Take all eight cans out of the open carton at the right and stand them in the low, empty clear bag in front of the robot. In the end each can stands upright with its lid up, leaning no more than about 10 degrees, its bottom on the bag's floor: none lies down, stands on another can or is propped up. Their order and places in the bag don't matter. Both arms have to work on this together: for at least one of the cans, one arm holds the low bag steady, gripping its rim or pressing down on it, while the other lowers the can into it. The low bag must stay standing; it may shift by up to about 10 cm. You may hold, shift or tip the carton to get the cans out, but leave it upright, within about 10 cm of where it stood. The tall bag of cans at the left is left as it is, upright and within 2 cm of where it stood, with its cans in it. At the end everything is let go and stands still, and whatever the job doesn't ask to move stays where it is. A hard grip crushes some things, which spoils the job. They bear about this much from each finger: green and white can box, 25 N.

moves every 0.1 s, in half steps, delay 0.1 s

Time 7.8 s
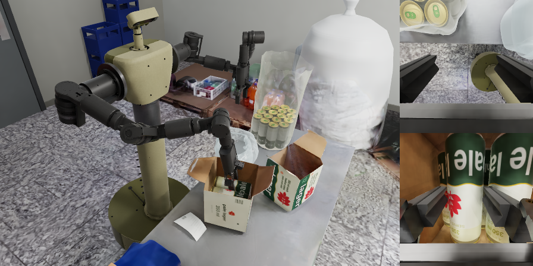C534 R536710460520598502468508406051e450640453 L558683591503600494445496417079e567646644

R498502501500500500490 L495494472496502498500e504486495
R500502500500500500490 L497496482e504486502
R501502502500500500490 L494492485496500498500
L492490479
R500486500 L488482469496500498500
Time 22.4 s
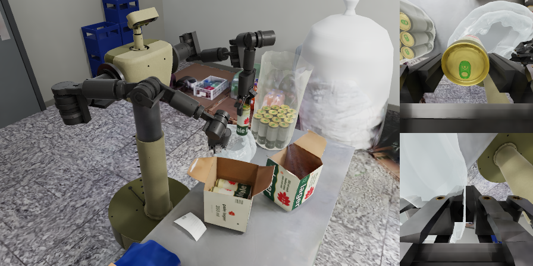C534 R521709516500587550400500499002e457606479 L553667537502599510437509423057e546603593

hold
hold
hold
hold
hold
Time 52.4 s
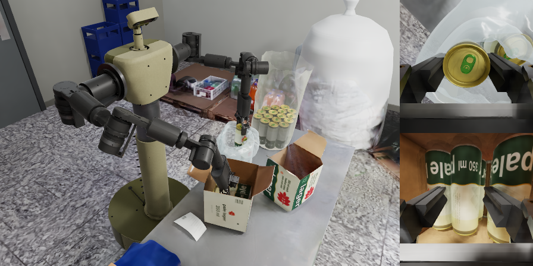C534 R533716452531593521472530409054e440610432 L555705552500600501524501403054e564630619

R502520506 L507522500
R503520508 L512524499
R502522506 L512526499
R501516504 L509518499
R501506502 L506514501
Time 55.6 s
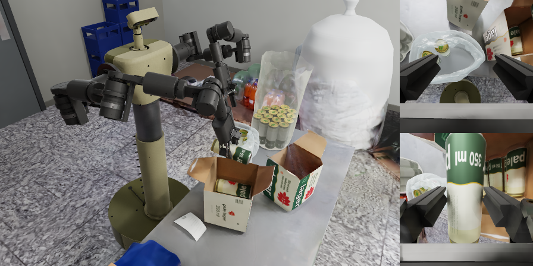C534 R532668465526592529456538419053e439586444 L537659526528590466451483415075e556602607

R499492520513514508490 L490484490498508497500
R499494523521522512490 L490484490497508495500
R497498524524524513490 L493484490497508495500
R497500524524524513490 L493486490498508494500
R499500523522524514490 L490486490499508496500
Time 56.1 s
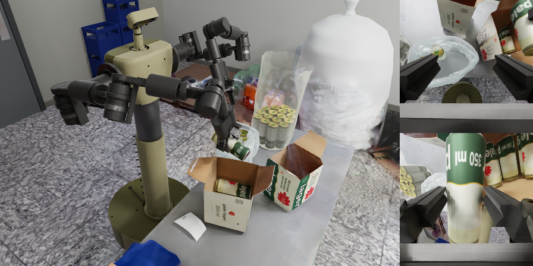C534 R531666473523588541436545438053e441588444 L534655523529587461443483419075e554599606

R500498524522524514490 L490484490498508497500
R500498524524524513490 L492484491497506495500
R499498523524524513490 L492486491497508495500
R498500521524526513490 L492486489498508497500
R499498523524526513490 L492484489498506497500
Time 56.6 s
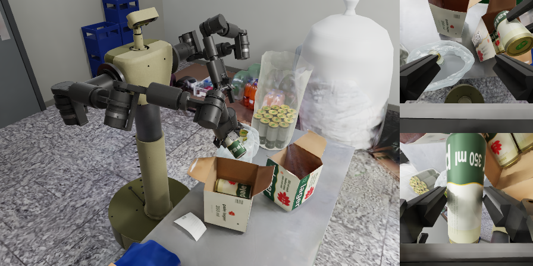C534 R531666479524581553418546466053e441592441 L532651521530585457437484424075e553597605

R500496517520520511490e493500490 L489482488497508495500
R500496514517518510490e494498495 L489480488495512493500
R500496514514518510490 L489480488495510493500
R499478537517518510490 L478464476493518490500
R498462560520522511490 L468446464491528484500
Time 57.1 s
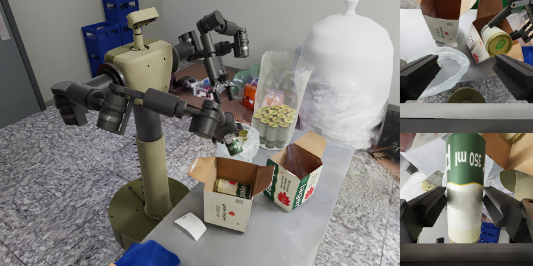C534 R531665485527574562409540491053e438592438 L528644516529581450427485433075e552594605

R498464550516516509490 L474452469493524486500
R500472534512512506490 L481466479493518490500
R500486517507506503490 L490484490497508495500
R501494504 L498496497
hold
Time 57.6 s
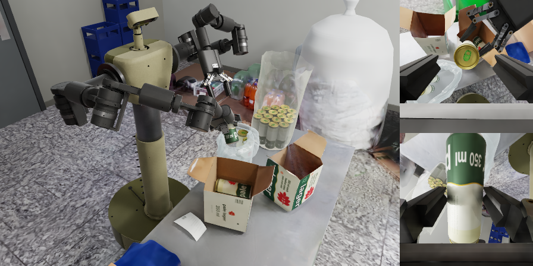C534 R530659494529570566407536503053e435588437 L523636511528576442417489445075e550591604

hold
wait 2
R495478511
R490458521499500498490
R488452525
R488456525
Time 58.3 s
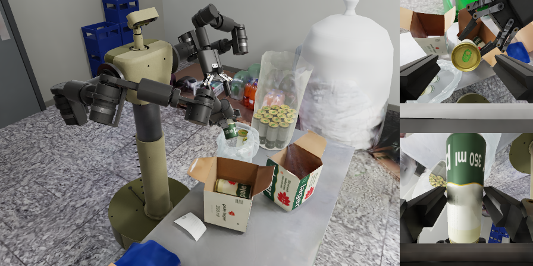C534 R529652498529570565407537503053e433584438 L523636511528576442417489445075e550591604

R488456528
R486454532
R491472518
R498492504
hold
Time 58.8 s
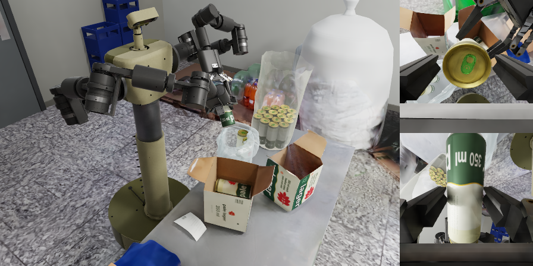C534 R526644503530570565407537503053e430578440 L523636511528576442417489445075e550591604

hold
L500500500500500500465
L500500500500500500465
L500500500500500500474
L500500500500500500488
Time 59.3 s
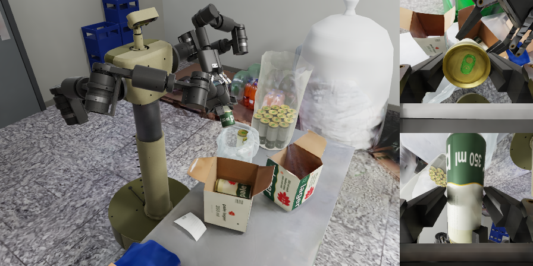C534 R526644503530570565407537503053e430578440 L523636511528576442417489445054e550591604

L500500500500500500488
L500500500500500500488
R500500500498500501526
R500500500498500501526
R500500500499500498521
R498502501499500498506
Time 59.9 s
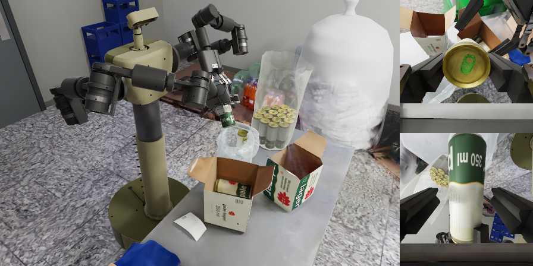C534 R527644503530570565407537504076e430577440 L523637512528577442417489445054e550591604

hold
hold
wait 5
L516516513507498503490e507510503
L551558549528492509490e521536505
L579604596551490518490e532564507
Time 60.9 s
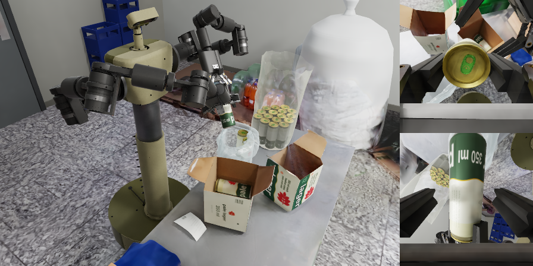C534 R527644503530570565407537503076e430577440 L526640514528580447418491444054e551593605

L576630634565494528490e538584513
L552626652567500536490e536588517
L524600637558504538490e526578516
L506558589535502526490e514550510
L500520534512500511490e506520505
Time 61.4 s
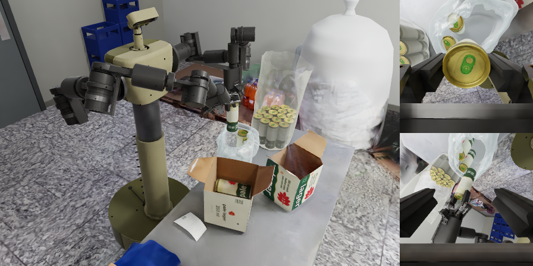C534 R527644503530570565407537503076e430577440 L541669549502600500419502441054e559612608

L499504506
hold
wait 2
R499508496496496498500e505502504
R500530483484488494500e509504506
R502556464469478487500e515506511
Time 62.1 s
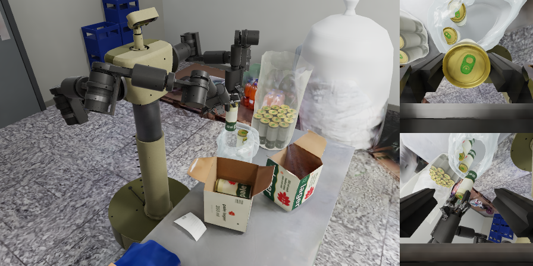C534 R527645502530571563408539500076e431577441 L541670550501600501419501441054e559614608

R502578447455466480500e516504516
R501586428446458479500e518504519
R503588413440452481500e519506521
R506582401436448481500e523508523
R509568394435446487500e522508524
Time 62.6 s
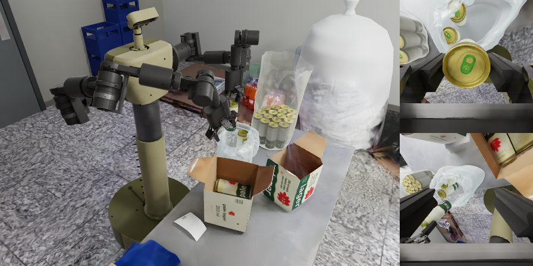C534 R528668480526592530431539439076e436579446 L541670550501600501419501441054e559614608

R511552393438446492500e523510526
R512538402445450494500e518508522
R513522413453458499500e515506519
R510512434464468501500e513506515
R507506464480482499500e506502508
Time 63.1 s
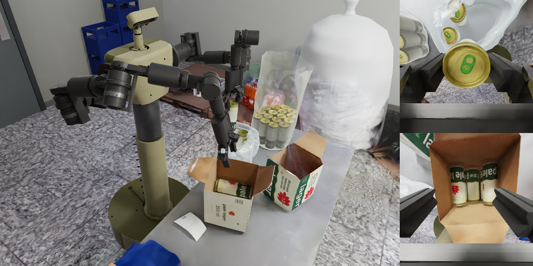C534 R531676455525597494467502406076e440581451 L541670550501600501419501441054e559614608

R504502488493494500500e501500502
hold
hold
hold
hold
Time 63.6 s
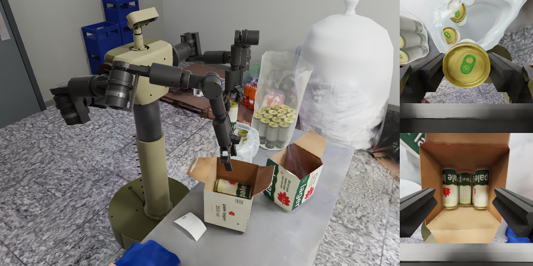C534 R531677453525596491469499405076e441582451 L541670550501600501419501441054e559614608

R502510506508500497487 L500508500
R505520511514500495487 L500516500
R505524511514500495491 L500518500
R506524513514500495500 L499520498
R506524513514500495500 L500522500
R506524513515500494500 L500522500
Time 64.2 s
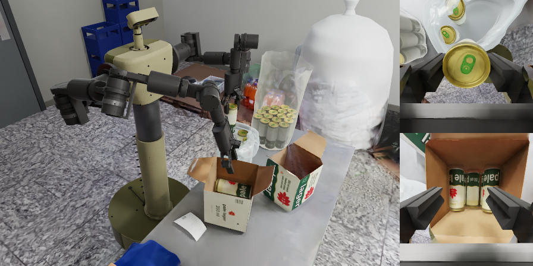C534 R533683457529596503470512405062e439585444 L540675550501600501419501442054e560617609

R505524511515500494500 L500522500
R504522509514502495500 L500520500
R505522511512500496500 L501520502
R506522513514500495500 L502522503
R505524514515502494500 L502522503
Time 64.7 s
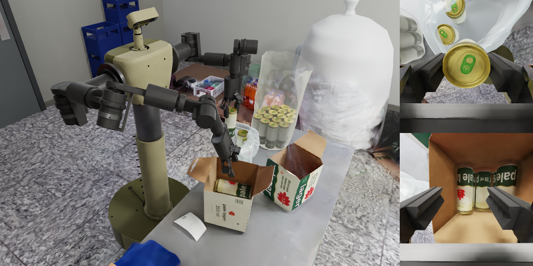C534 R534688460533593515471525407062e438591438 L540680550501600501419501442054e561621609

R504526512515500494500 L502522503
R505522511514500495500e498518487 L501520502
R503524508509502499500e502512496 L502520503
R502526506506502498500 L501522504
R502526506506500498500 L501524504
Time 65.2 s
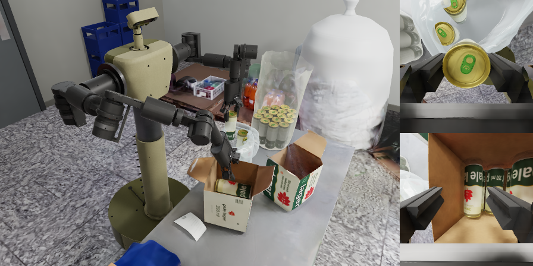C534 R536696463538589526472537412062e436597432 L541686551501600501419501442054e561625611

R501528504506500498500 L502524503
R502528506506500498500 L502524503
R502524503506500498500 L501520504
R502524506 L501520504
R501526504504500499500e506512501 L502522503
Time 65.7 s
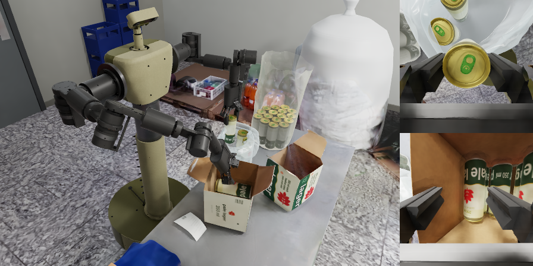C534 R536702465538587530473542413062e436603430 L541692552501600501419501442054e562629613

R501528504506500498500 L502522503
R501528504506502498500 L502522503
R502528506506500498500 L501522504
R502526506506500498500 L502522506
R501528504504500499500 L501522504
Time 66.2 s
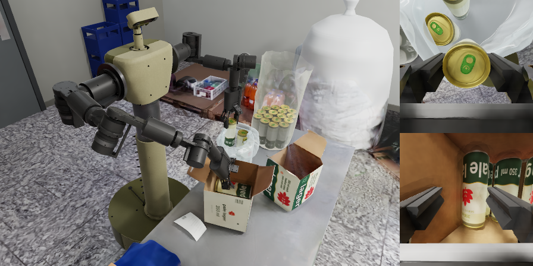C534 R536709466540585535474547415062e437609429 L541698554501600501419501442054e562632615

R501524504504500499500 L502518503
R499524503 L502520503
R500526500e507510507 L503522505
R501528502e510508510 L502522506
R501528502 L502522506
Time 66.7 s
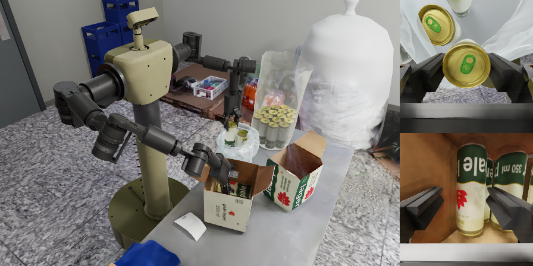C534 R537716466541584537474549417062e437614428 L542703555501600501419501442054e563636617

R500528500 L502524503
R500528500 L502524503
R501526502 L502520506
R506520498 L505520507
R511520495 L508524509
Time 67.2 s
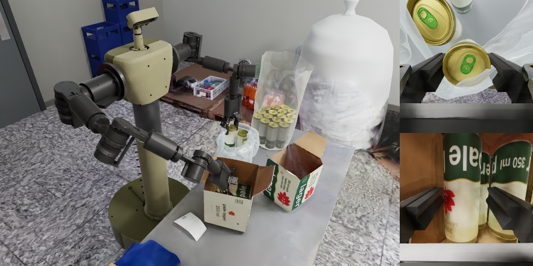C534 R537723466541584537474549417062e439619429 L543710556501600501419501442054e563640619

R511520495 L508526509
R506512498 L505514507
L502508503
L501510502
L501506502
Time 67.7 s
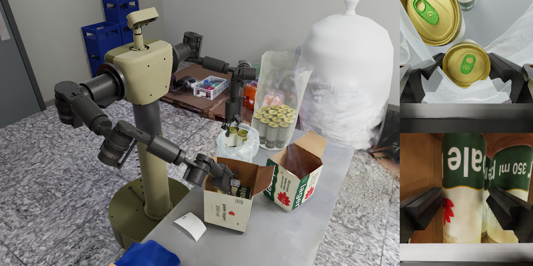C534 R539726465541583537474549417062e440622430 L544714558501600501419501442054e563642622

hold
R500500500500500500478 L502502499498500501514
R500500500500500500478 L500500500498500501510
R500498500502500499485 L500500500500500500508
R500500500500500500486
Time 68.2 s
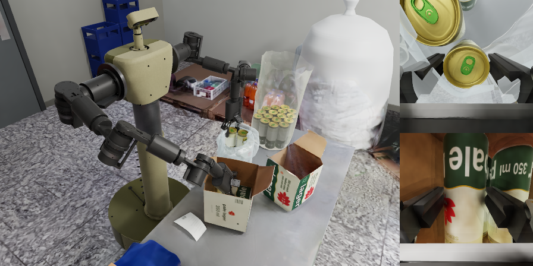C534 R539725466541583537474550417056e440621430 L544714558500600500419501442062e563642622

R500500500500500500486e506494508
hold
R500480500 L500468500
R500460500 L500438500
R501452497 L499430496
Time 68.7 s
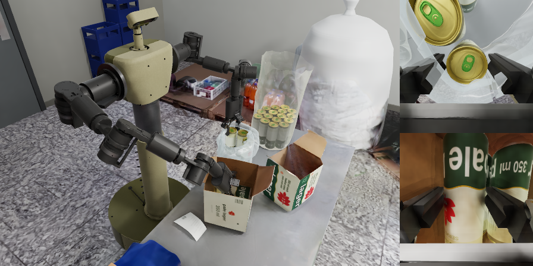C534 R538724466540584537475549417056e440619431 L544710558501600500419501442062e564640622

R503448498 L498430497
R500448500 L490436482492490498515
R501446497 L486444469483480500515
R502434499 L482438457480478502512
R500424500 L478430447478474500500
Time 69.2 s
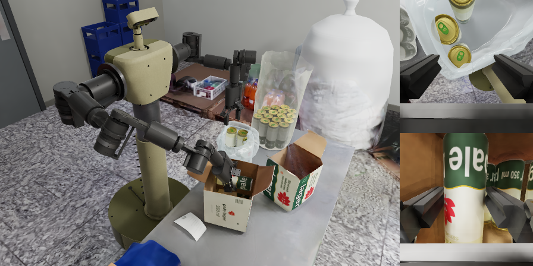C534 R539710466540584537475549417056e438609430 L542692553501600492426496433074e564631619

R500420500 L475428447477472499500
R502422499 L475430447476474500500
R503422501 L475430447476474500500
R503420501 L476428448477474499500
R501422504 L478428447477474499500
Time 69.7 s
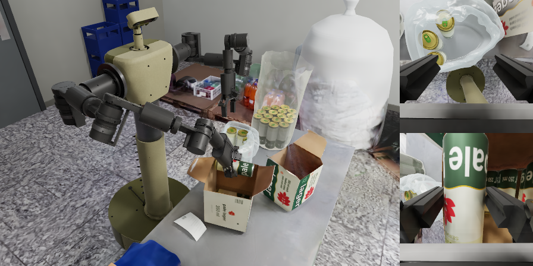C534 R538687465540584537474549417056e436596432 L535671537507595470449477417075e563622615

R498424508 L477428446476474500500
R496442522508510509490 L480444458480480499500
R493460532519520516490 L487460470487486499500
R491468540520522518490 L489464474490486500500
R492468542519524516490 L488464472487486499500
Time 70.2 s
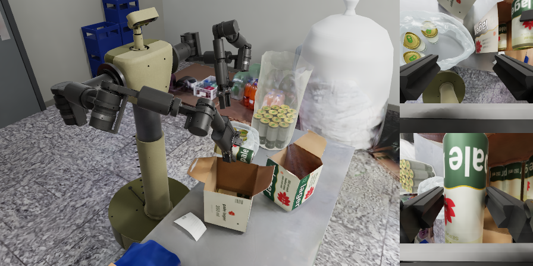C534 R537673471536584540458553426056e435589436 L530657527514589457465463414075e560614609

R495474538516518513490 L491474480490492500500
R495482528512512511490 L494484487496496501500
R496486522510510508490 L496488491497496499500
R500490517513514508490 L496486491494494499500
R499494513515516511490 L494482487493492500500
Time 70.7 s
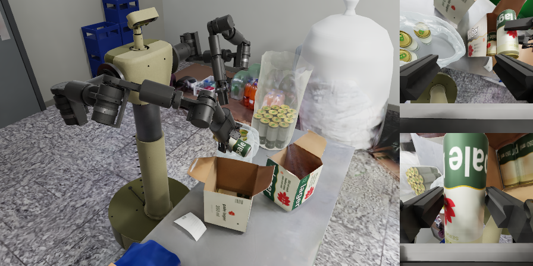C534 R535669477534583544444556439056e436587439 L529652523517586452471458414075e558610606

R497496514517518515490 L493482486494494499500
R497496514519522516490 L494482487496494501500
R499496516520524518490 L495482486496494501500
R500496514520524518490 L495482486494494499500
R500496514519522516490 L494482487493492500500
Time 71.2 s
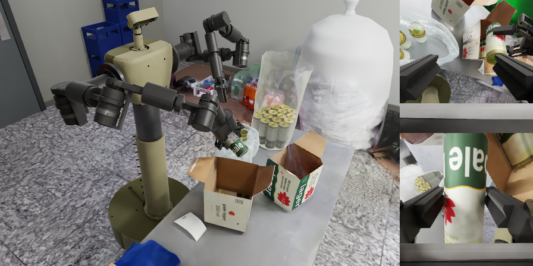C534 R534669480531580551424553462056e437589439 L527647520520584449476454415075e556607604

R499494516520522515490 L493482486493492500500
R500492514514516510490 L496490491
R500492514508508504490
R497480527512514511490 L495484489496494501500
R494470541519522516490 L490468478490488500500
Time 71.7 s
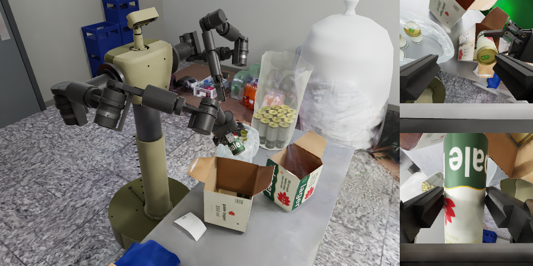C534 R533668485530577556413547482056e438589439 L526644517523581447481450416075e554604602

R493466546520524515490 L489464474489488498500
R492466545521524517490 L489464474487488499500
R497480524511512509490 L493480486493492500500
R502494503 L498494497
R503498501
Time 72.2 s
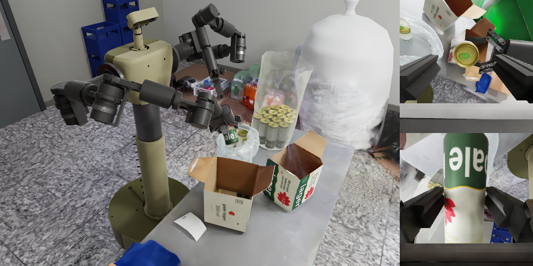C534 R531662494530573561407535503056e436586439 L523636512528577442489443419075e550599599

R503496501
R503496501
R503496501
hold
hold
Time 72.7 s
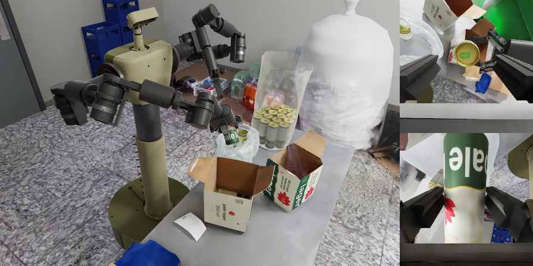C534 R531662494530573561407536504056e435585439 L523636511528577442489443419075e550599599

hold
R496480515
R490460531
R490454534
R490458531499500498490
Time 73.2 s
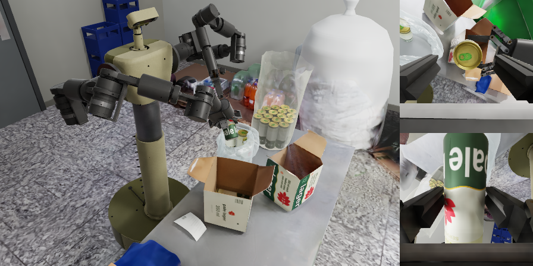C534 R530656497531573561407536504056e434582441 L523636511528577442489443419075e550599599

R488456532
R484454533
R491474518
R498494504
hold
